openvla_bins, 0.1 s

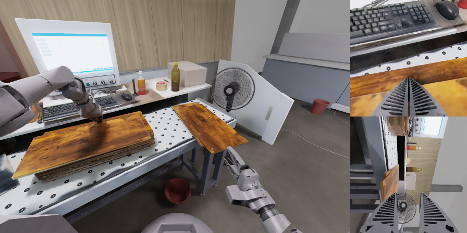R 245 175 656, -21 -55 81, -1 -83 -56, 59. L -466 27 871, -15 44 88, 96 -16 25, 0. Base. Camera 615, 0 -85 -52

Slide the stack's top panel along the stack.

128 128 128 128 128 128 128 128 129 128 128 128 128 1 126 127 128
